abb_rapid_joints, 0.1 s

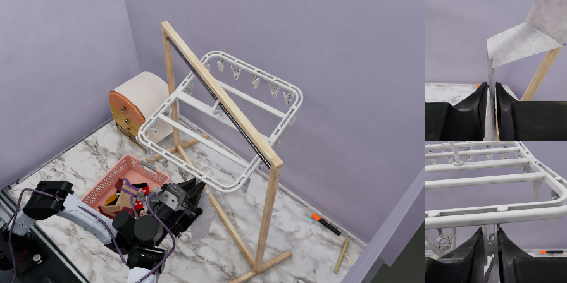R joints 29 67 56 36 26 -7, 380 -175 440, 93 4 36, 6 -100 -6, 14. L joints -62 126 82 75 -40 -2, 376 -160 289, 88 -27 40, -42 -84 35, 12. Camera -86 -638 1371, 48 43 -76, 67 -74 0
T_ROB_R: MoveAbsJ [29.3,67.5,56.1,35.7,25.5,-7.1], vmax, fine, tool0;
T_ROB_R: g_MoveTo 13.8;
T_ROB_L: MoveAbsJ [-61.8,125.7,82.0,75.0,-40.2,-1.6], vmax, fine, tool0;
T_ROB_L: g_MoveTo 11.8;

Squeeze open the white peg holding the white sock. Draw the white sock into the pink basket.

T_ROB_R: MoveAbsJ [29.3,67.4,56.3,34.9,25.9,-6.7], vmax, fine, tool0;
T_ROB_R: g_MoveTo 5.6;
T_ROB_L: g_MoveTo 0.0;
